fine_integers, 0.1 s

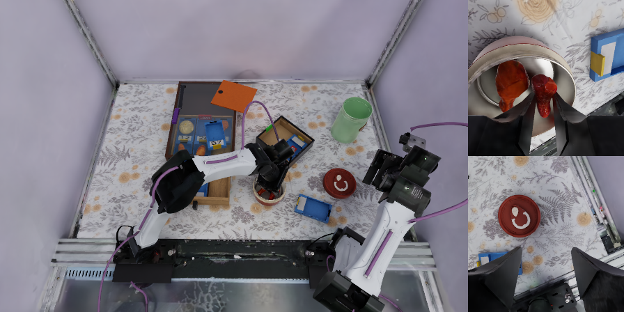R 175 -410 216, 63 -29 -72, -42 -91 0, 64. L 209 -119 47, 9 -38 -92, -50 -82 29, 22. Camera -174 -3 966, 49 3 -87, 1 -100 -2
17522,-40957,21598,27022,-5974,11016,6378,20891,-11928,4675,26825,-6898,2683,2191

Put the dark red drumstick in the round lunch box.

17523,-40955,21597,27030,-5968,11019,6420,21452,-12217,3481,26804,-7095,2450,1665
